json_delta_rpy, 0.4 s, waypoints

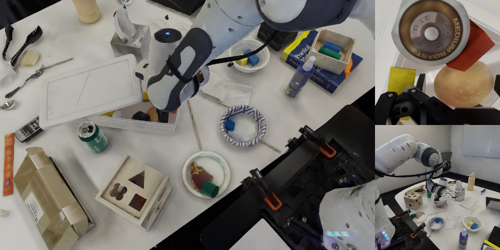R 600 128 5, 2 18 -98, -92 38 5, 88. Camera 171 345 830, 35 -29 -89, -64 -77 0

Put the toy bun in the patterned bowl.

{"arm": {"position": {"x": -3.0, "y": 0.1, "z": 2.1}, "rotation": {"roll": 0.0, "pitch": 0.3, "yaw": 0.2}}}
